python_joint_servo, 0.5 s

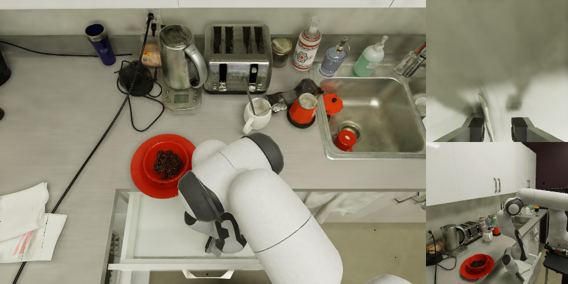R joints 34 78 -2 -112 -66 156 85, 259 142 18, -6 -52 -85, 88 -43 20, 24. Camera 90 212 1141, 45 1 -89, 0 -100 -1
arm.servo_j([0.590, 1.362, -0.033, -1.960, -1.148, 2.721, 1.486])
arm.gripper.move(0.024)

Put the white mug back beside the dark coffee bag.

arm.servo_j([0.572, 1.064, -0.027, -2.242, -1.150, 2.719, 1.482])
